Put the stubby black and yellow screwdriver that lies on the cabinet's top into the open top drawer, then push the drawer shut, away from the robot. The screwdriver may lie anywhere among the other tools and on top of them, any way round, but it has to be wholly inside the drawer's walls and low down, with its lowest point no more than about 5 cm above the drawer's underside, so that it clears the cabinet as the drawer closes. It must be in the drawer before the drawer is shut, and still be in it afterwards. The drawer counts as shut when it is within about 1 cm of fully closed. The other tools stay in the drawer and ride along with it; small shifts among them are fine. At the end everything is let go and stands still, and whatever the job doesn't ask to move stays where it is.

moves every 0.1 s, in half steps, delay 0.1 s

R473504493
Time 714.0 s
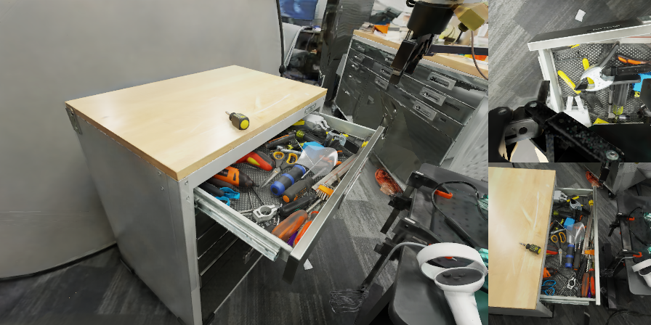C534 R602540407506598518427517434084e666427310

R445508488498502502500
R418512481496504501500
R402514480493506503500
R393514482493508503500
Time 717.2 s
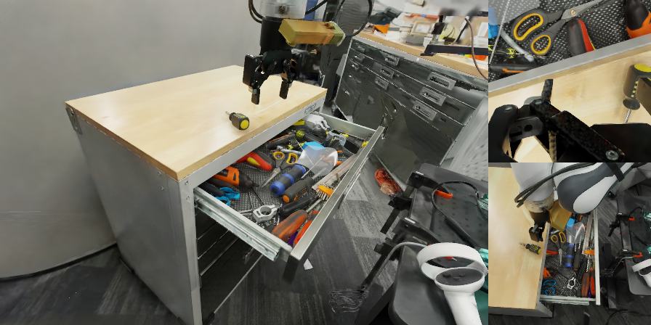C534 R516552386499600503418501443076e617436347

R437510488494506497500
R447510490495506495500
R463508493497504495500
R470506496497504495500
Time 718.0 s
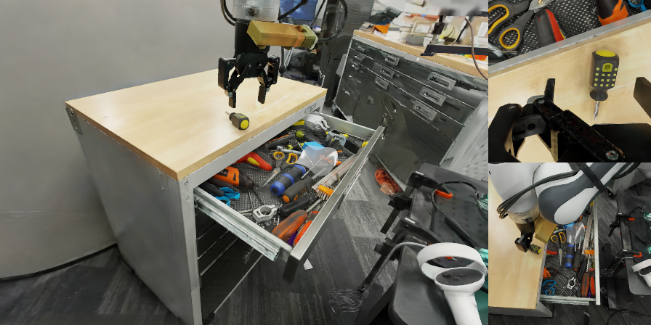C534 R504554383499600500416499445074e609442350

R478504496499504496500
R482504497
R488504498
R494502499
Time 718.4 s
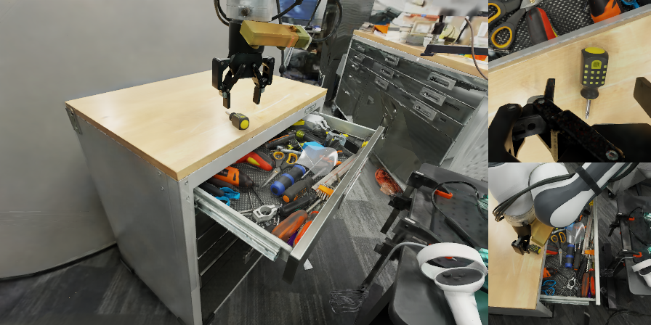C534 R501555382498600500416498446074e607443351

hold
hold
hold
hold
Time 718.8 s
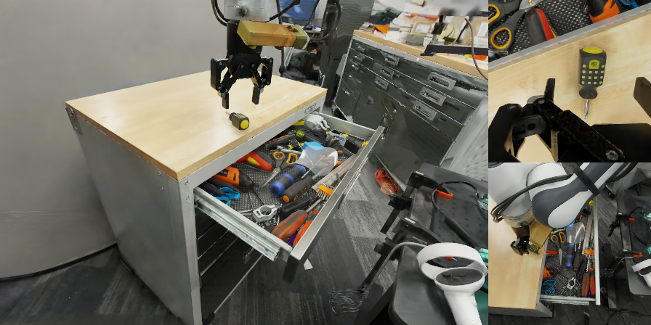C534 R500555382500600499415499447074e607444351

hold
hold
hold
hold
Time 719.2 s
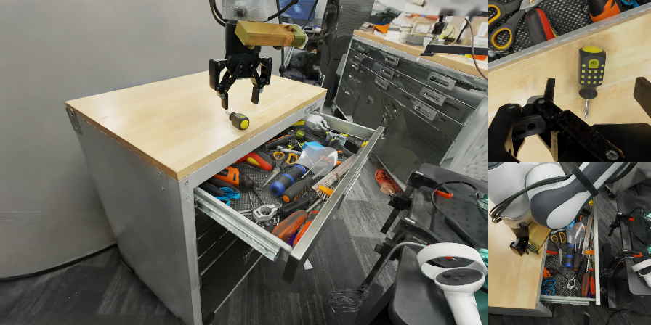C534 R500555382500600500415500447074e606444351

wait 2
R500506500
R500512498500502500500
R500514498
R500518498
R498520498502502502500
R498520500
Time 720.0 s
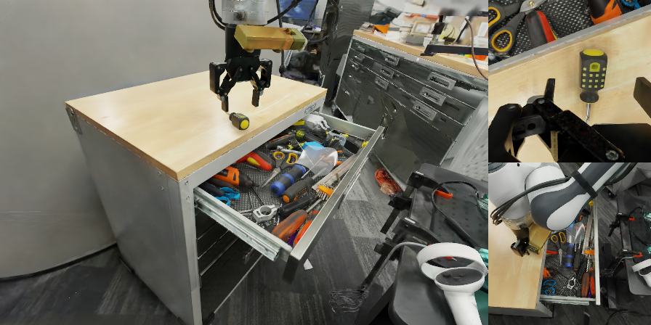C534 R500557382501600499415501447074e606445352

R498520500501504504500
R498522500
R498522500
R500522500
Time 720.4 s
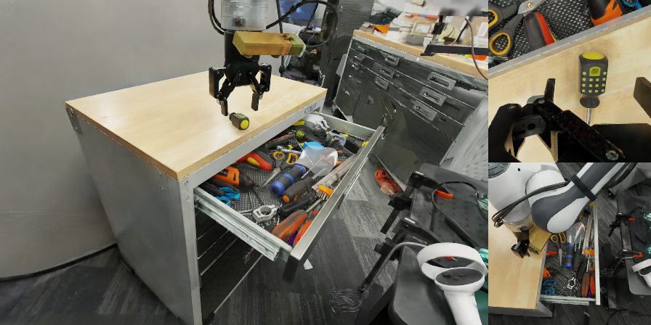C534 R500559381502600499414501449074e605446352

R500524500501504504500
R500522500
R502522500
R502522500
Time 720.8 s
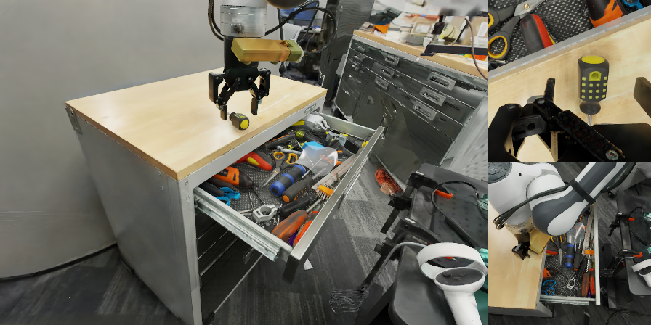C534 R500562381501600499413501450074e604447353

R502522500504504503500
R502516502504502503460
R502512502504502503460
R501506504501502504460
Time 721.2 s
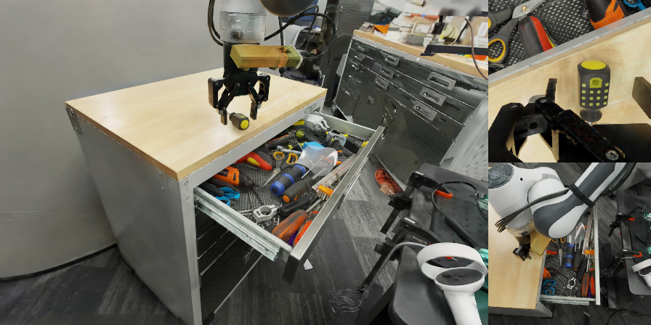C534 R500564381502600499413501451068e603447353

R501504506501502504460
R503504507501500504460
R503504507501500504460
R504504503501500504463
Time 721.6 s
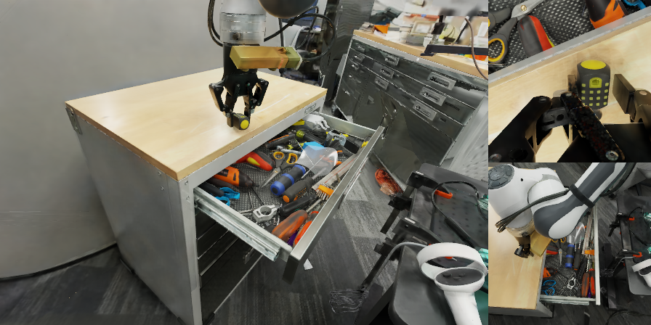C534 R500564381501600499413501451034e603447353

R504502499502500502471
R507502497500500500472
R507502497500500500472
R507502497
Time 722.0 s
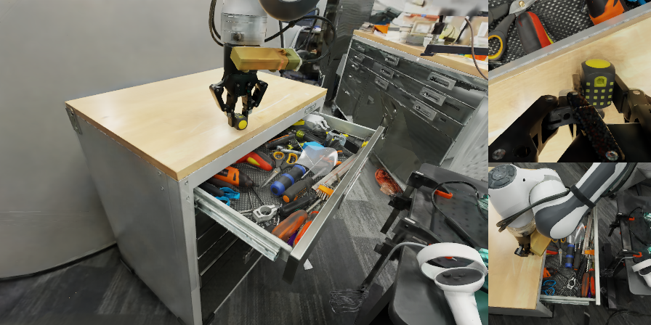C534 R499564382500600500413500451029e603447352

R507502497
R507502497
R507502497
R505496497
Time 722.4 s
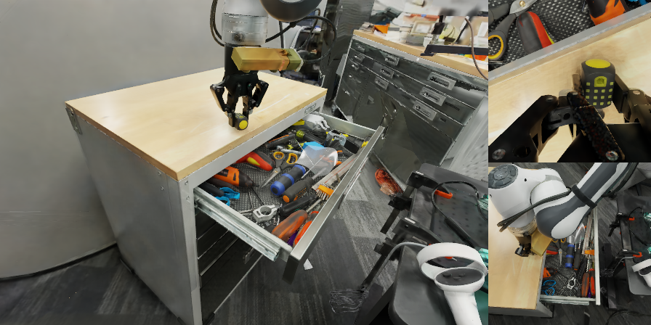C534 R500564382499600501413500451029e603447352

R503490496
R503484496
R500478498
R500472498
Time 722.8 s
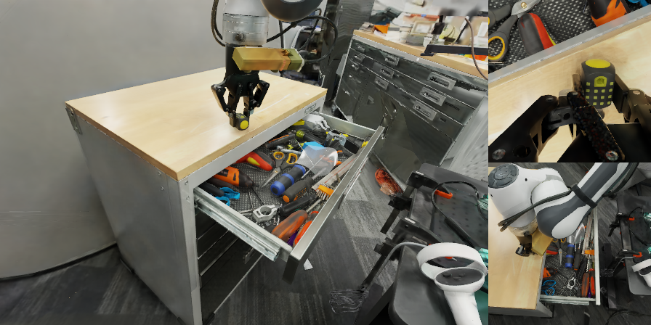C534 R500564381500600500413500451029e604447352

R498472498
R498474500
R498476500
R496478499
